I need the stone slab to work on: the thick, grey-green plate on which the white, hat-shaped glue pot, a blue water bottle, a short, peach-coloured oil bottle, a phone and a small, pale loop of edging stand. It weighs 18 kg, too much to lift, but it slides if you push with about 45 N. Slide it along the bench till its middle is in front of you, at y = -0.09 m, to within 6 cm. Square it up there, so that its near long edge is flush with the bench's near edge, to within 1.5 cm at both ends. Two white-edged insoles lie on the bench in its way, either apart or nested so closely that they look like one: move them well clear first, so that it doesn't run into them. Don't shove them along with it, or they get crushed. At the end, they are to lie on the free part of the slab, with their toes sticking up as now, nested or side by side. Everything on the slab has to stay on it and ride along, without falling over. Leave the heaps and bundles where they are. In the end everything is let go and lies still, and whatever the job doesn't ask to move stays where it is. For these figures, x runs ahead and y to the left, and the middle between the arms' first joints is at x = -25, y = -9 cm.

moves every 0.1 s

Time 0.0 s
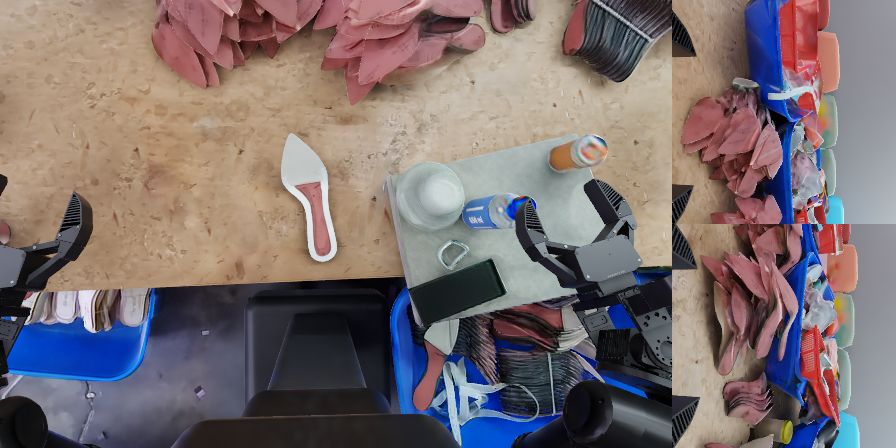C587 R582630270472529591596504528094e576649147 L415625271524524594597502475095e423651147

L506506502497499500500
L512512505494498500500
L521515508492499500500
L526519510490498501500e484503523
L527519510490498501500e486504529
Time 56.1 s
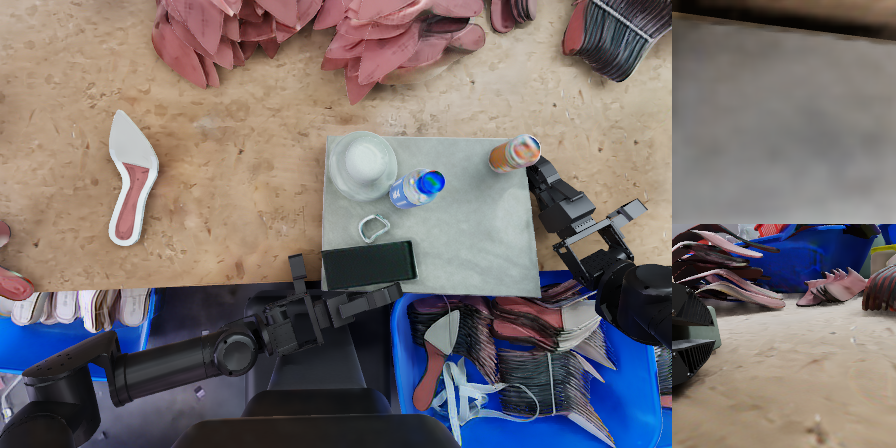C587 R604684287458529586506596471011e630594187 L541686223595506530505400502046e406649184

R468499496499494505500 L489508504
R468499496500494505500 L489508504
R467500496500495504500 L489508504
R467500496500495504500 L488508504
R467500495499494505500 L488507504
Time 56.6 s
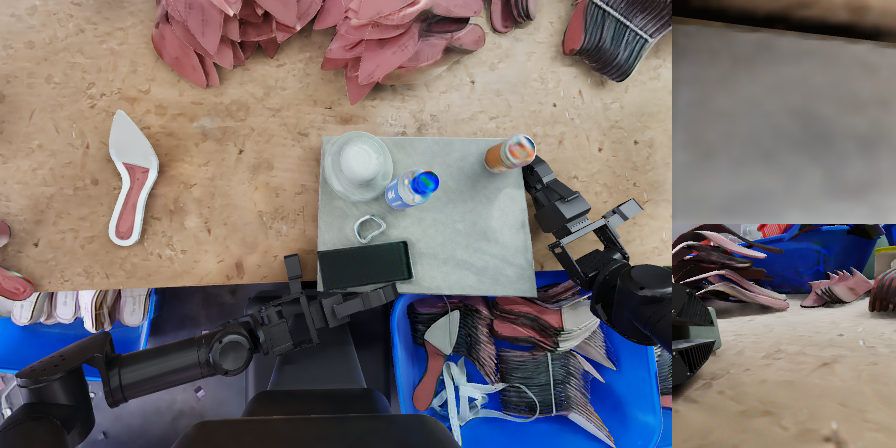C587 R601684287458528586506596472011e631594187 L539686223595505530505400502046e404648184

R467500495499494505500 L489507504
R467500495499495504500 L488508504
R467500495499495504500 L488507504
R467500494499495504500 L488507504
R468500494499495504500 L489508504
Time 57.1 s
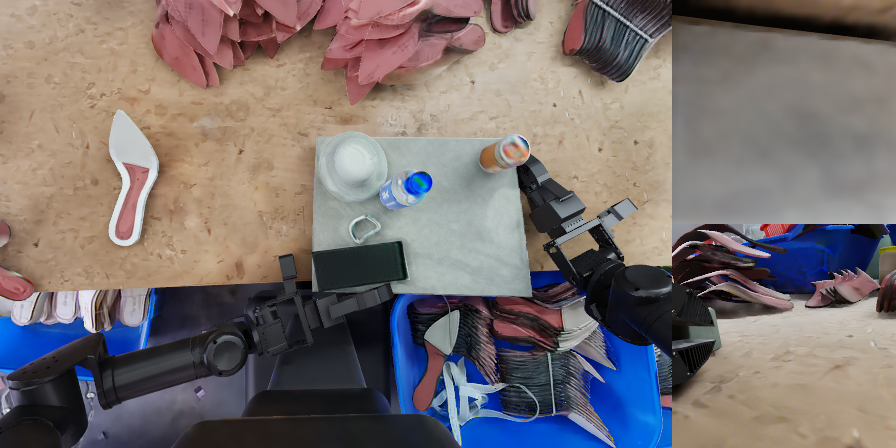C587 R599684287458528586506596471011e631594187 L536686223595505530505400502046e402646184

R468500494499494505500 L489507504
R468500494499494505500 L489507504
R467500494499494504500 L488508504
R467500494499495504500 L488507504
R467500494499495504500 L488507504500498502490
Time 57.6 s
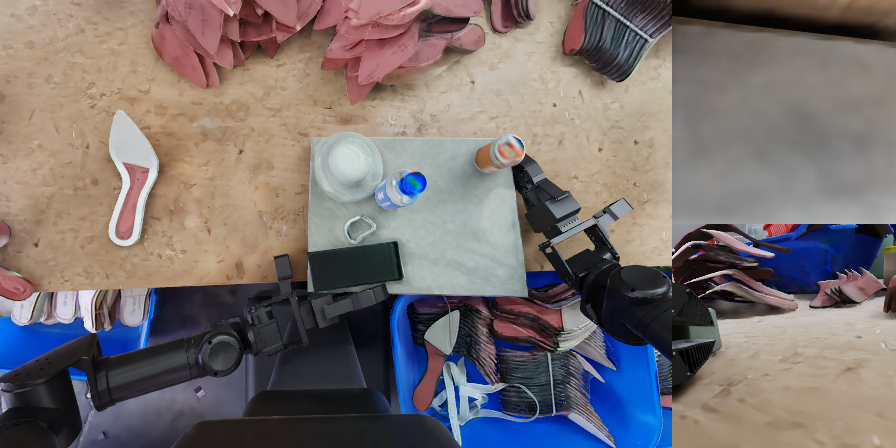C587 R596684287458528586506596471011e631594187 L534686223595505530505400502046e401645184

R468500494499495504500 L488508504500498502490
R468500494499494504500 L489508504
R468500493499494504500 L488507504
R468500494499495504500 L488507504500498502490
R467500494499495504500 L488508504
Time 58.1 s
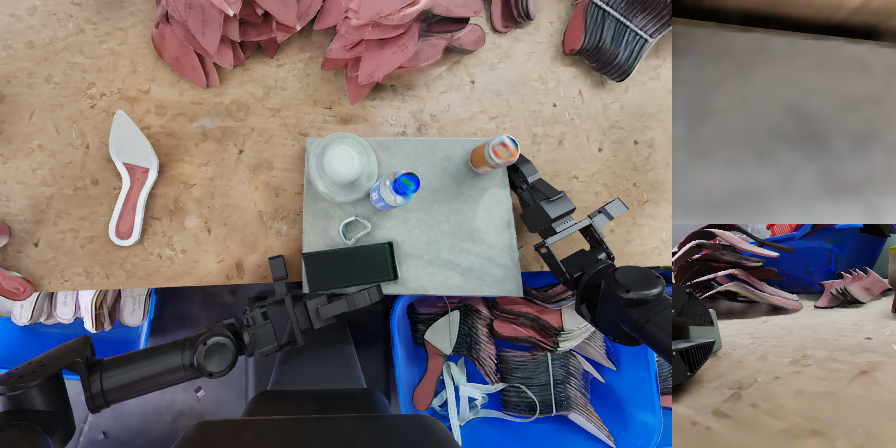C587 R594683287458528586506596471011e631594187 L532686222595505530505400502046e399644183

R468500493499495505500 L488508504
R468500493499494505500 L488507504
R468500493499494504500 L488507504500498503490
R468500494499495504500 L488508504500498502490
R468500494499495504500 L488507504
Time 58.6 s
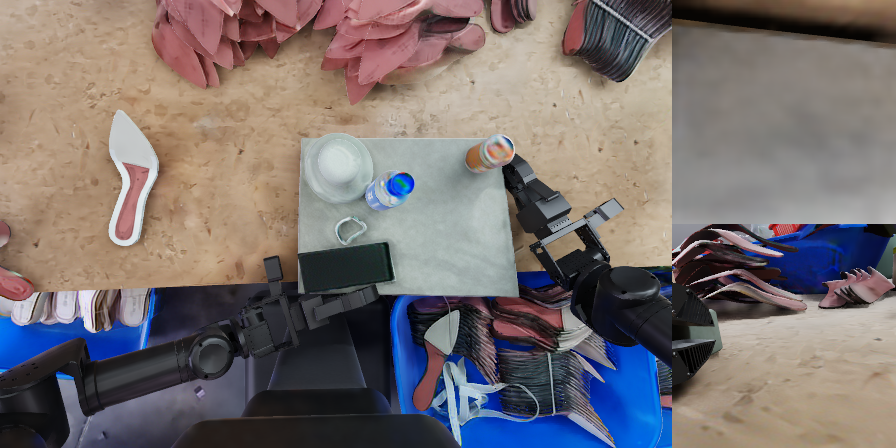C587 R592683287458528586506596471011e631594187 L529686222595505531504400502046e398643183

R468500493499495504500 L488508504
R468500493499495504500 L488508504
R468500493499494504500 L488508504
R467501493499494504500 L488507504499499503490
R467501494499494504500 L487507504499499503490
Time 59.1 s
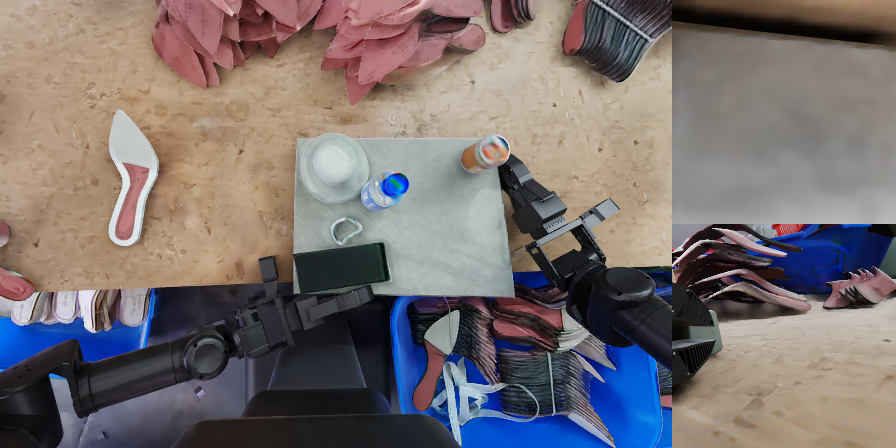C587 R589683287457528586506596472011e630594187 L527686222595505531505400502046e396642182

R467500494499495504500 L487507504e495496493
R468500493499495504500 L488508504e496497493
R468500493499495505500 L489508504
R467500493499495505500 L488507503
R466500493499494504500 L487507503
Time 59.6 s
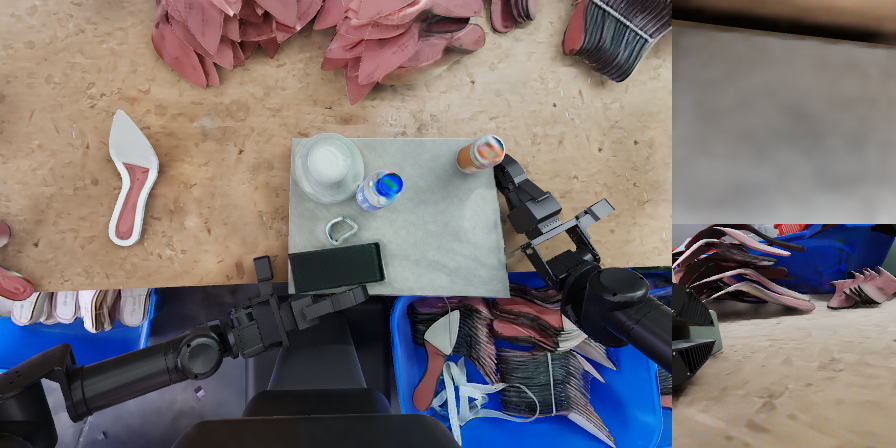C587 R587683287458528586506596471011e630595188 L525686222595505530505400502046e394641181

R467500493499494504500 L488507503
R468500493499494504500 L489507503
R467500493499495504500 L488508503
R467500493499495504500 L488508503
R467500493499494504500 L488508503
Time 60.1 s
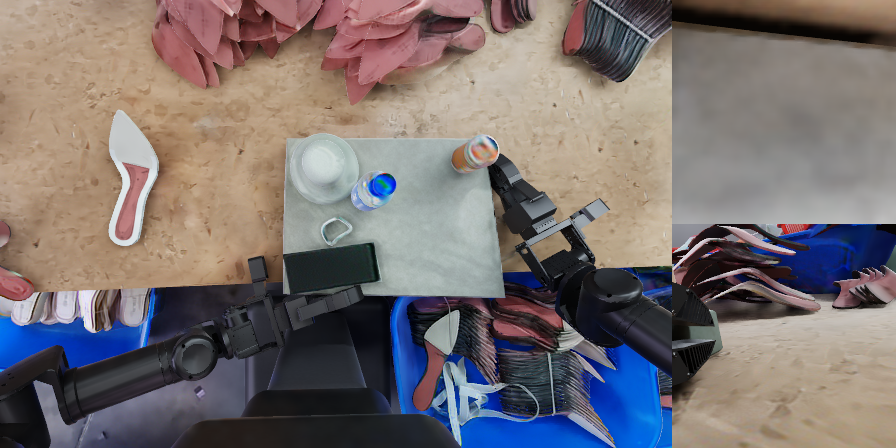C587 R585683287457528586506596471011e630595188 L522686222595505530505400502046e393640181

R467500493499494504500 L488507503
R467500493499495504500 L487507503
R467500493499495504500 L487508503
R468500493499494505500 L488507503
R468500493499494505500 L488507503
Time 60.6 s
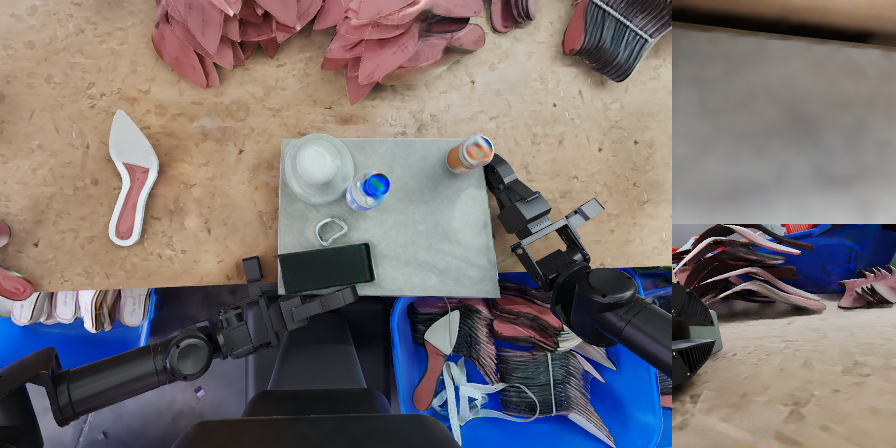C587 R582683287457528586506596472011e630596188 L520686222595505530505400502046e391638180

R468500492499495504500 L488508503
R468500492499495504500 L488508503
R468500492499495504500 L488508502
R468500492499495504500 L488507502
R468499492499494504500 L488507502500498502490
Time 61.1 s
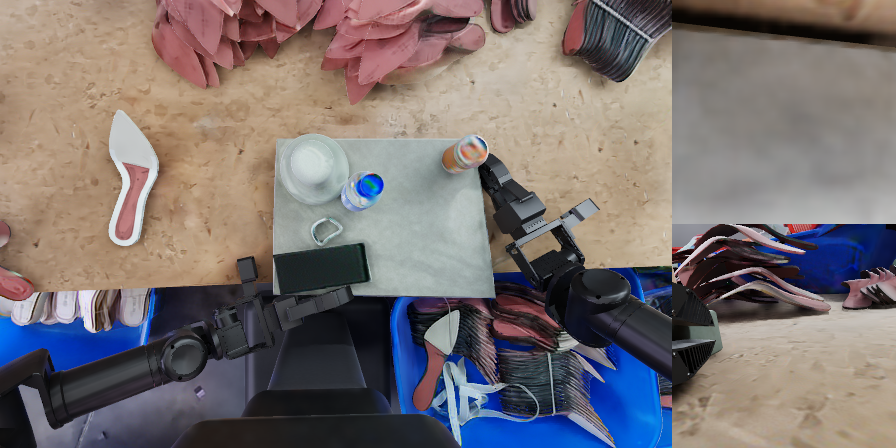C587 R580683287457528586506596472011e630596189 L517686222595505531505400502046e390637180

R468499492499494504500 L488508502
R468500492499495504500 L488508503
R468500493499495504500 L489507503
R469499493499494505500 L489507502
R470499492499495505500 L490508502
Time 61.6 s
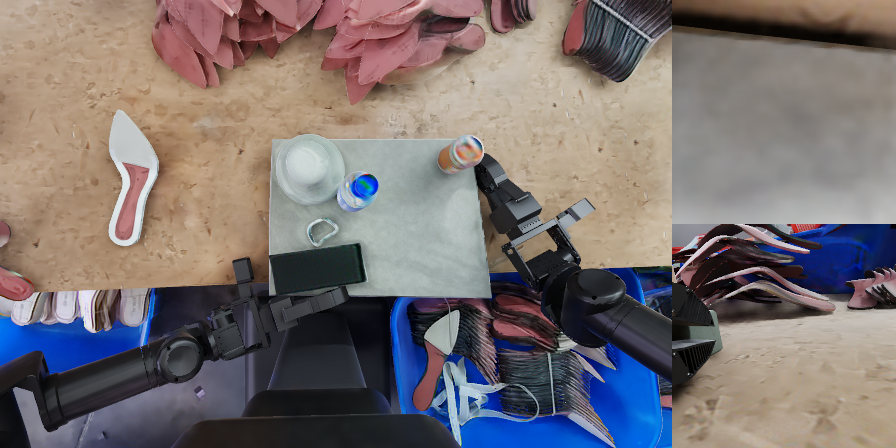C587 R578683287457528586506596472011e630596189 L515686222595505531505400502046e389636180

R471499492499495504500 L491508503
R476500493499495504500 L493507502
R480501494499494504500 L494506502
R482501494499494504500 L495505501
R482501494499495504500 L495505501
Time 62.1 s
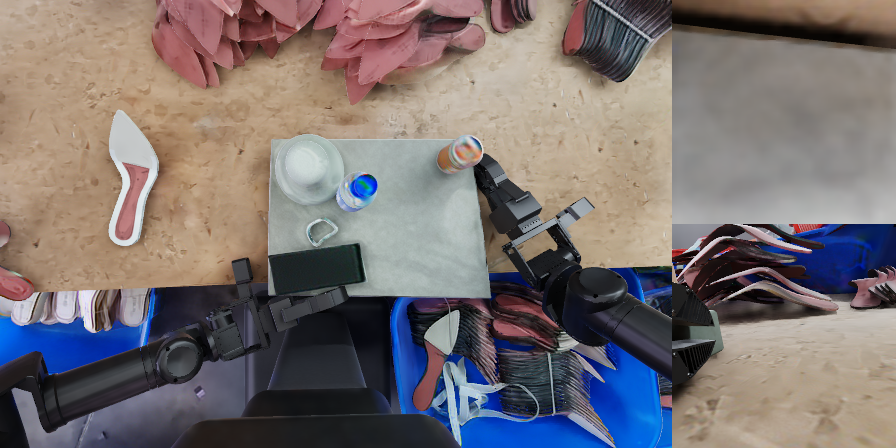C587 R578683287455527585505596472011e630597190 L515686222595505531505400502046e389636179

R484501495499496503500 L496505501
R486502495499496503500 L496504501
R488502496499496503500 L497504500
R490502496499497502500 L497503500
R491502497499497501500 L497503500
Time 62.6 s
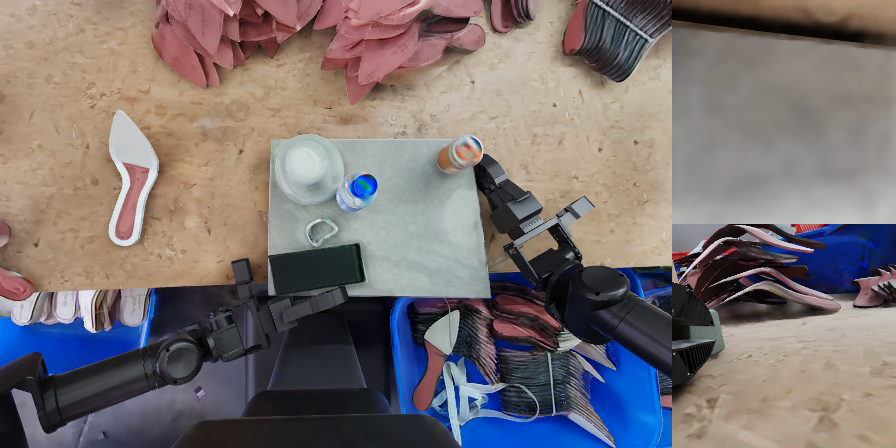C587 R578683286454527584504596472011e630597190 L515686222595506532506400502046e388636179

R490502497499498501500 L497503500
R490502497 L497503500
R490502496 L497503500
R490502496499498502500 L497503500
R490502496499498502500 L497503500
R490502496 L497503500
R490502497 L497503500
R490502497 L498503500
R490502496 L498503500
R490502496 L497503500
R490502497 L497503500
R490502496 L498503500
R490502496 L498503500
R488501496 L497503500
R485501496 L497503501
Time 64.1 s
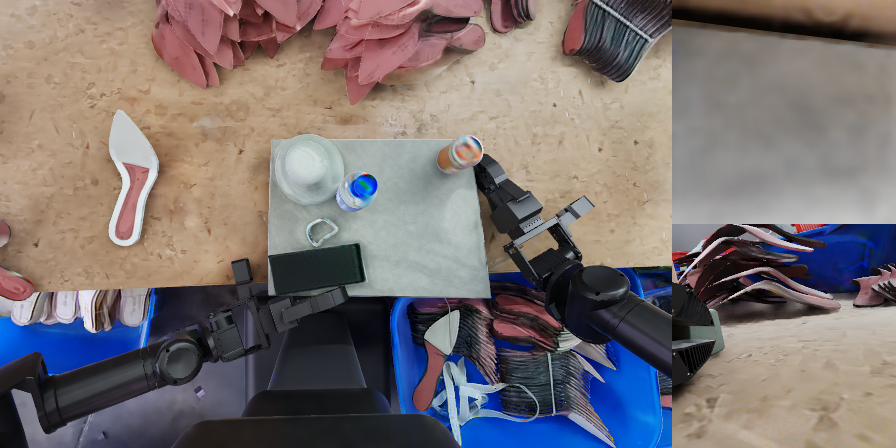C587 R578683287454527585504596472011e630597190 L515686222595506532506400502046e388636179

R482500495 L497504501
R480500495499497502500 L496504501
R478499494499497502500 L496504502
R475499494499496503500 L496505502
R473498493499496503500 L495505502
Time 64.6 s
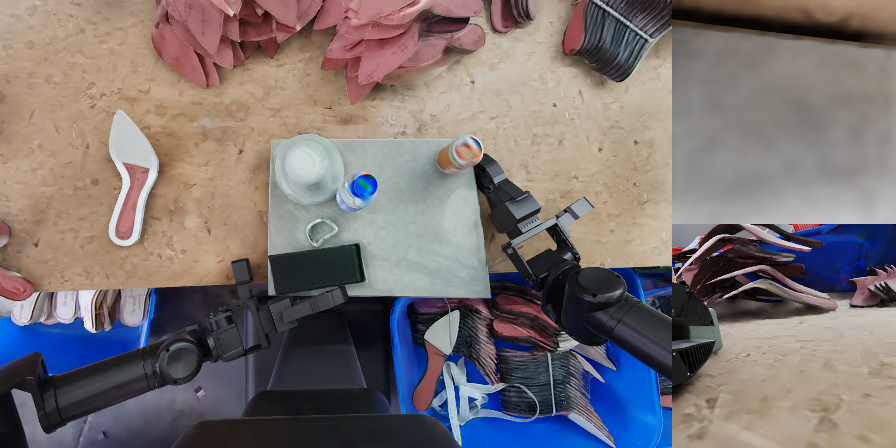C587 R578684287456528585506596471011e630597190 L515686222595506532506400502046e388636179

R470498493499496504500 L495505502
R470498493499495504500 L494506503
R471498492499495504500 L493507504
R470498492499494504500 L491507505
R469498492500494505500 L490508505
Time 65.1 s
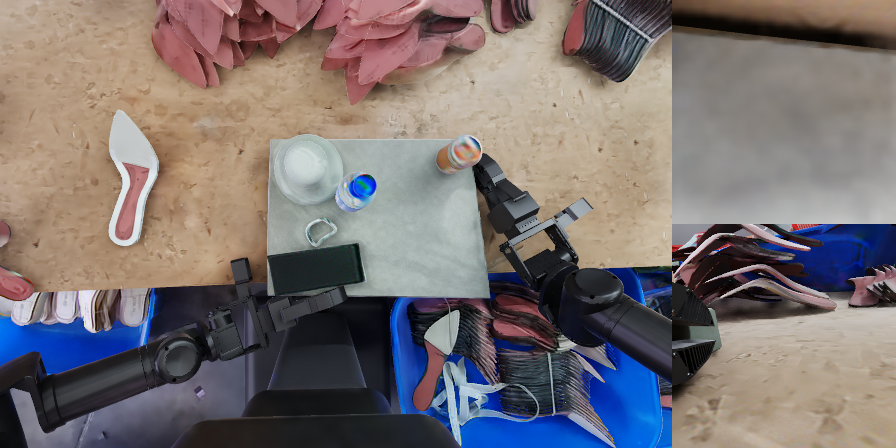C587 R577684287457529586506596471011e630597190 L514686222595505531505400502046e388635179

R468498492500494505500 L489508505
R467498492499495504500 L488508505
R467498492499495504500 L488508505
R467498492499494505500 L488508505500498502490
R467498492499494505500 L488508505500498502490
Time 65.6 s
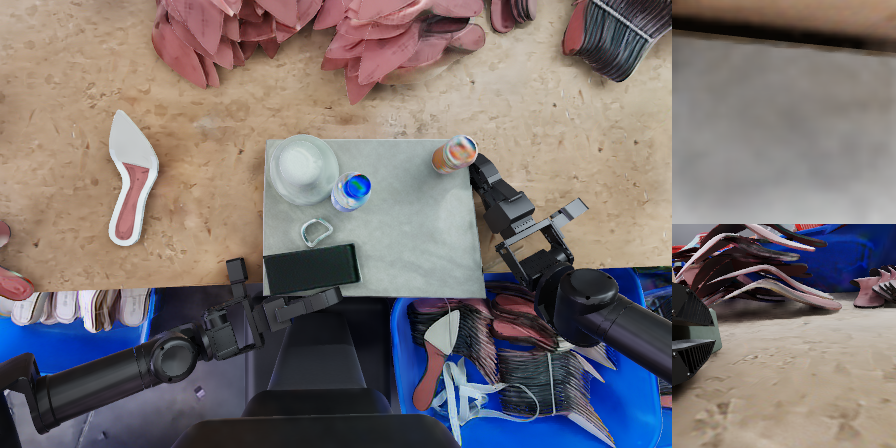C587 R575683287457528586506596471011e629597190 L512686222595504531504400502045e387634179

R467498492499494504500 L488508505500498503490
R467498492499495504500 L487508504499498503490
R467498492499495504500 L488508504
R467498492499494505500 L488508504
R468498492499494505500 L488508504
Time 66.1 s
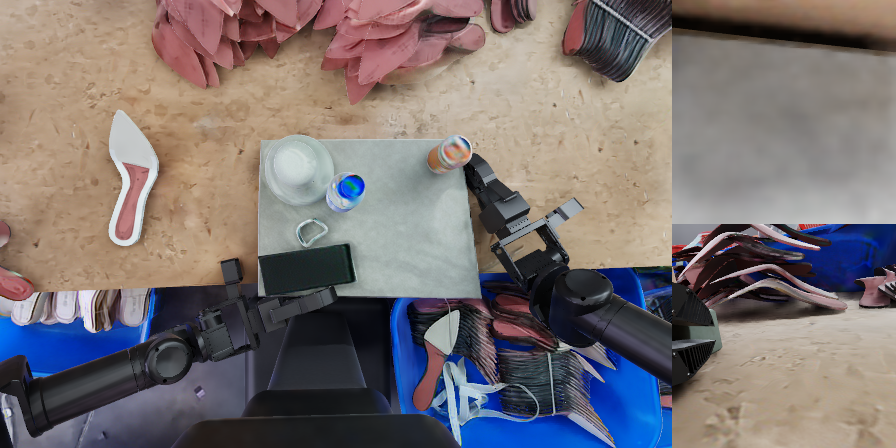C587 R573683287457529586506596471011e629598191 L510686222595505532505400502046e386633179

R467498492499495504500 L488508504
R467498492499495504500 L488508504
R467498492499494505500 L488508504
R468498491499494505500 L488508504
R468498491499495504500 L488508504
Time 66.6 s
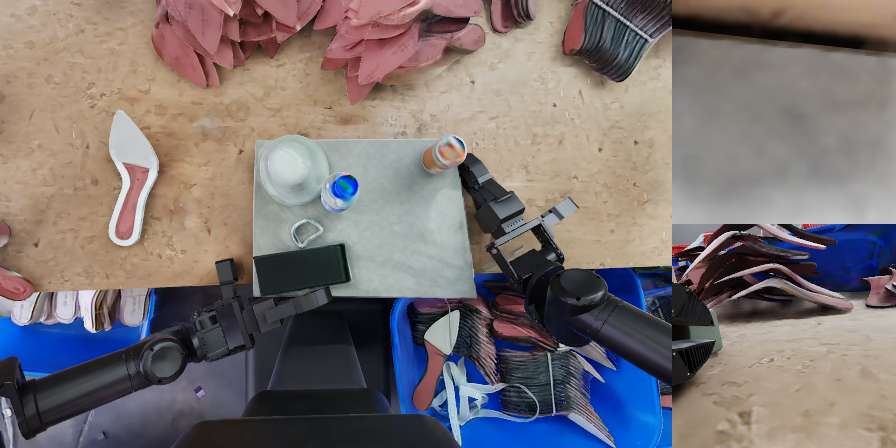C587 R570683287457529585506596471011e629598191 L507686221595505532505400502046e384631179

R468498491499495504500 L487508503
R467498491499494505500 L487508503
R468498491500494505500 L488508503
R469498491499495504500 L488508503
R468498491499495504500 L488508503
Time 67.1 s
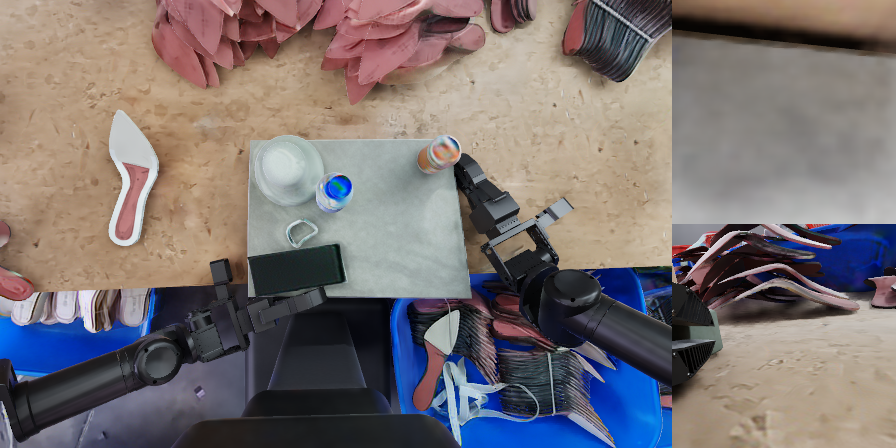C587 R568683287456528585506596471011e629599192 L505686221595505532505400502046e383630179

R468498491499495504500 L488508503
R468498492499495504500 L488508503
R469498491499494504500 L488508503
R468498491499494504500 L488508503
R469498491499495504500 L488508503
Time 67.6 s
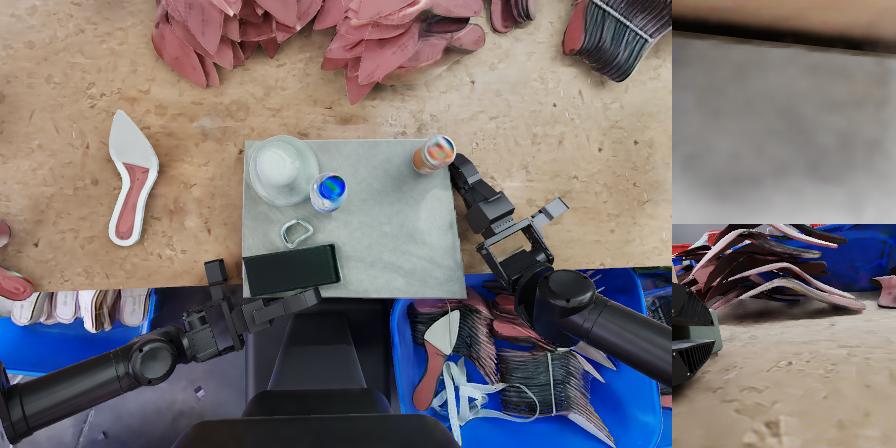C587 R565683287456529585507596471011e628600193 L502686221595505532505400502046e382628179

R468498491499495505500 L488508503
R468498491499495505500e497509501 L488508503
R469498491499495504500e497509501 L488508503
R469498491499495504500 L488508502
R468498491499494504500 L488508502
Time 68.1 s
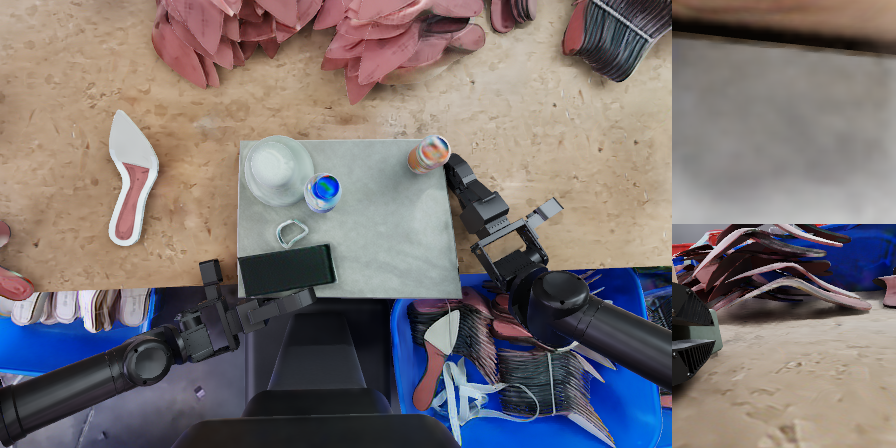C587 R563683286456529585507596471011e628601193 L500686221595505532505400502046e381627178

R468498491499494504500 L488508502
R469497491499495505500 L488508502
R469497491499495505500 L488508502
R469497491499495504500 L488508502
R469497491499495504500 L488508502
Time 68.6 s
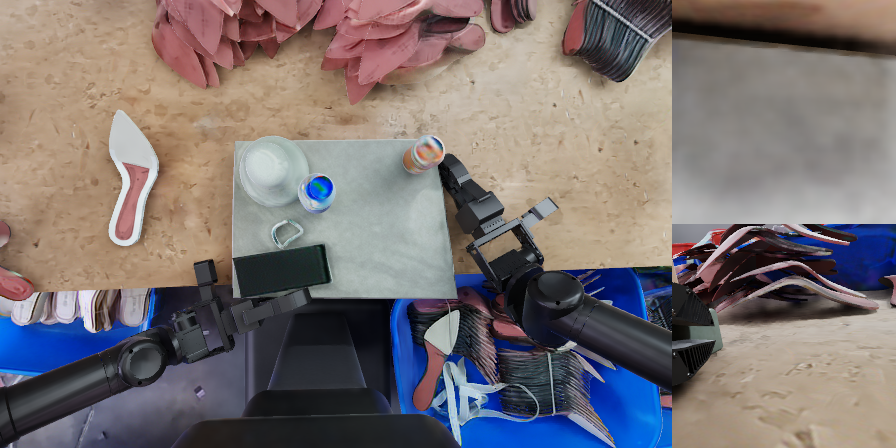C587 R561683286456529585507595471011e628602193 L498686221595505532505400502046e380625178

R469497491500495504500 L488508502
R469497491500495504500 L488508502
R469497490499495505500 L488508502
R469497490499495505500 L488508502e498497494
R469497490499495504500 L488508502e498497494
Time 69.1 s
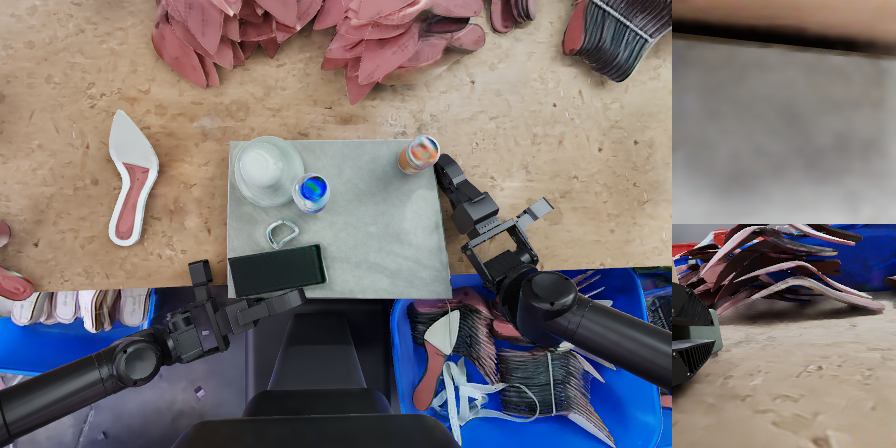C587 R558683286456528585507596472011e627603194 L495686221595505532505400502046e379624177

R469497491499495504500 L487508502
R469497491499495505500 L487508502
R469497490499495505500 L488508502
R470497490499495504500 L488508502
R470497490499495504500 L488508502
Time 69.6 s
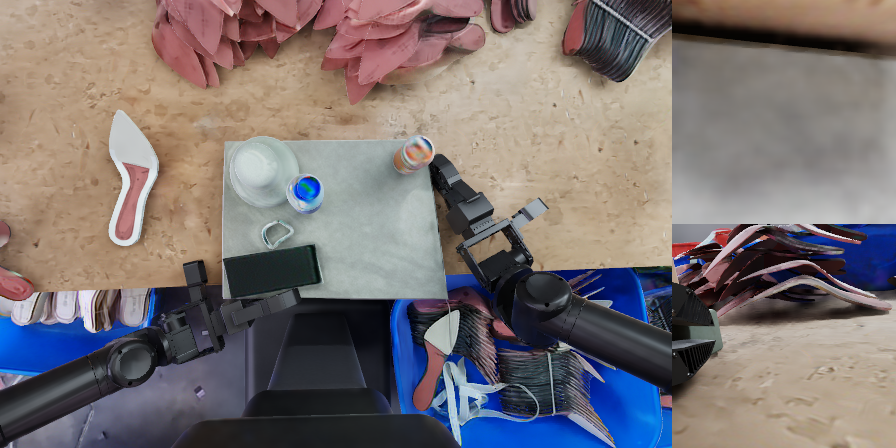C587 R556683286456529585507596471011e627604195 L493686221595505532505400502046e378623177

R469497490499495504500 L487508501500498502490
R469497491499495504500 L488508501
R470497490499495504500 L488508501
R470497490499495504500 L488508502
R470497490499495505500 L488508502
